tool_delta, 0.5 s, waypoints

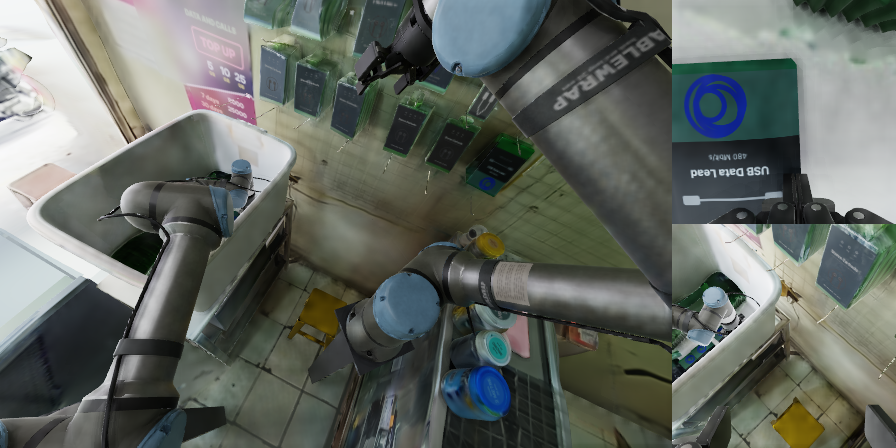R 129 227 515, -20 88 43, 92 2 40, 88. L -240 1017 746, 0 100 0, 37 0 93, 3. Camera 663, 15 80 59, 98 -19 0

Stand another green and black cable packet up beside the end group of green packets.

L497513500500500503498
